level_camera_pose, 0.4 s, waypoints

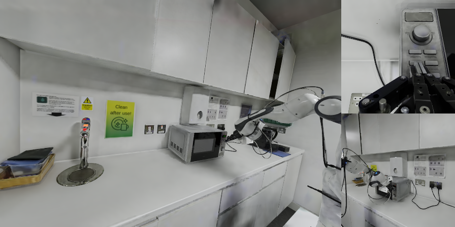R 542 293 1081, -34 70 63, -88 0 -48, 0. Camera 461, 1 9 100, 99 -11 0
R635573520466570563412500452000

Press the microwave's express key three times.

R634573522466571562412500452000
